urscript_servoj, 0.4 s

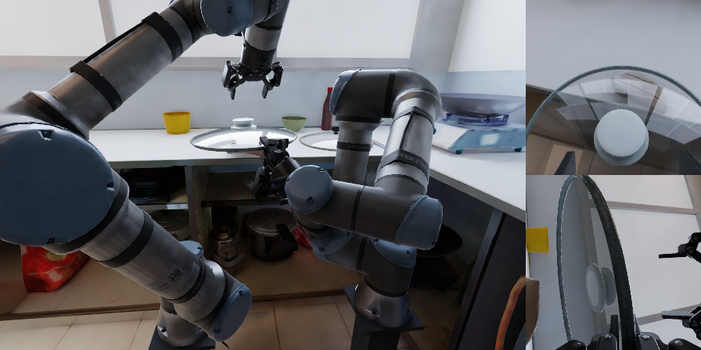R joints 55 -80 -123 -197 40 122, 122 54 773, 85 33 41, -38 -15 91, 12. L joints -136 -58 -89 -101 124 -54, 203 90 882, 62 16 -76, 25 -97 0, 88. Camera -554 122 935, 93 -9 -35, -10 -100 0
servoj([0.9553, -1.3969, -2.1452, -3.4314, 0.7064, 2.1291]) # right
rq_move(220) # right
servoj([-2.3769, -1.0037, -1.5530, -1.7699, 2.1695, -0.9486]) # left
rq_move(0) # left

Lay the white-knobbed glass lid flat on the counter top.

servoj([0.9318, -1.3932, -2.1516, -3.4537, 0.6851, 2.1562]) # right
rq_move(255) # right
